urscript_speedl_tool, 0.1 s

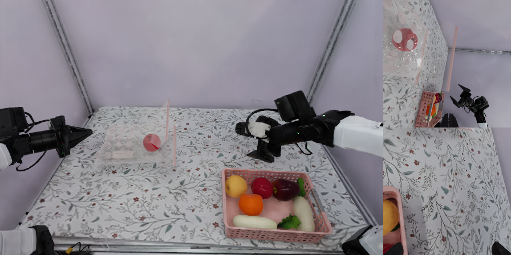R 193 479 492, -48 71 51, 22 -47 86, 86. L -327 429 490, 76 25 60, 18 -97 17, 0. Camera 668, -1 64 76, 100 1 0

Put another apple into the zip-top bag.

speedl(in_tool([-0.065, -0.051, -0.049, 0.01, -0.24, -0.19]), a=5) # right
rq_move(11) # right
speedl(in_tool([0.000, 0.000, 0.000, 0.00, 0.00, 0.00]), a=5) # left
rq_move(255) # left
